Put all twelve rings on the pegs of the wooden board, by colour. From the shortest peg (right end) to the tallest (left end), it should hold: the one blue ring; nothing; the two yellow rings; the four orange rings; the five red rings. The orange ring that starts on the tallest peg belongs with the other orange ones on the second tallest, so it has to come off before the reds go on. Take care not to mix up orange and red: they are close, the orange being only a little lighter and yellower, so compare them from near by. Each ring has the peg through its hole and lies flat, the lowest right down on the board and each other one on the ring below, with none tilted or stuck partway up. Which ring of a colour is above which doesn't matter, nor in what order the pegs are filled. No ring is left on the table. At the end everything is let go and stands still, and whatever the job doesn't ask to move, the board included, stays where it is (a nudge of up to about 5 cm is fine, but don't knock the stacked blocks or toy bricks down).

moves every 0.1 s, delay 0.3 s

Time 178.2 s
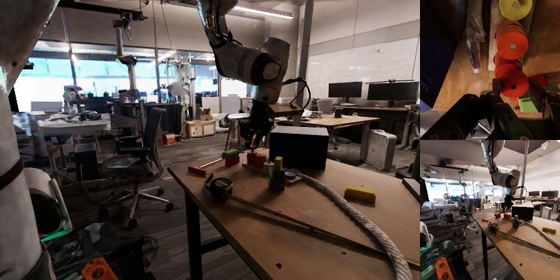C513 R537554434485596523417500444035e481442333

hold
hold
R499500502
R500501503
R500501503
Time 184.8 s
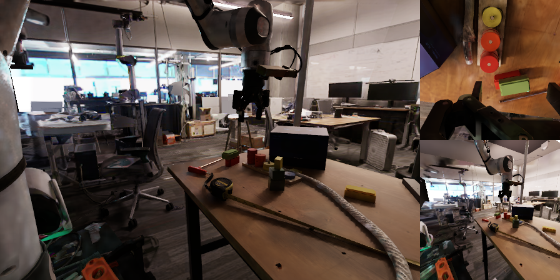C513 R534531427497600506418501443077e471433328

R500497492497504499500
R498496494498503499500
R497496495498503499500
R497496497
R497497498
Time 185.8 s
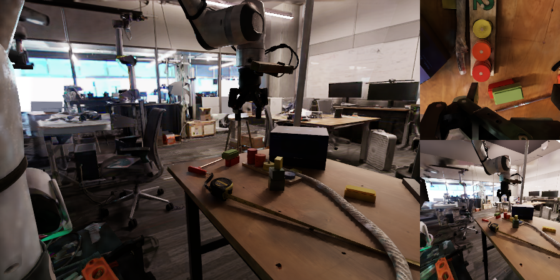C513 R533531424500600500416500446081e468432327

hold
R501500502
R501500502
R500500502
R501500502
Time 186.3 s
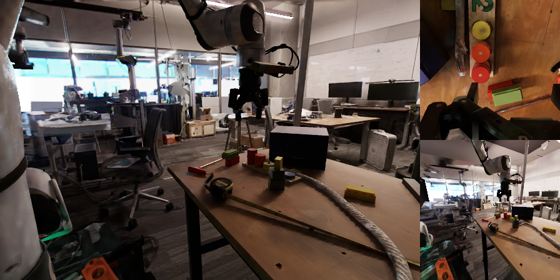C513 R533531423500600499416500446081e468432327

R501500502
R501500502
R501500502
R500500502
R501500502
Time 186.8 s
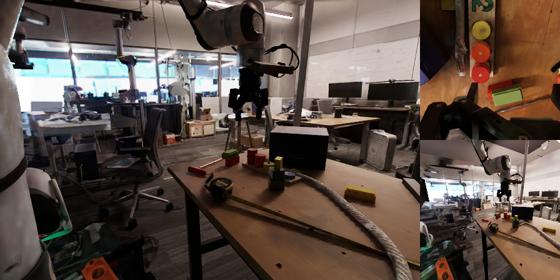C513 R533531423500600499416500446081e468432327

R501500502
R501500502
R501500502
R501500502
R501500502
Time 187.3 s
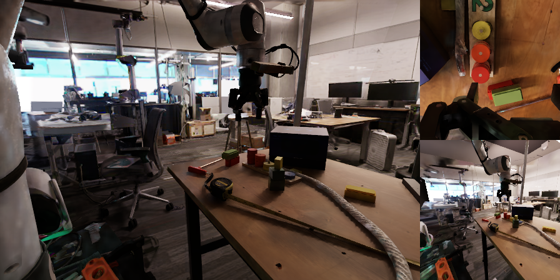C513 R533531423500600499416500446081e468432327

done
